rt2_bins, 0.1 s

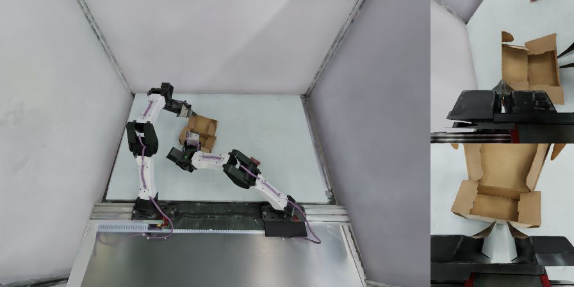R 336 121 49, 89 -18 -42, -19 -98 1, 27. L 480 129 159, 1 -86 -50, -80 29 -52, 1. Camera -179 2 985, 50 2 -87, 1 -100 -1

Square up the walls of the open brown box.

0 120 124 129 124 134 126 176 127 128 127 129 130 128 255
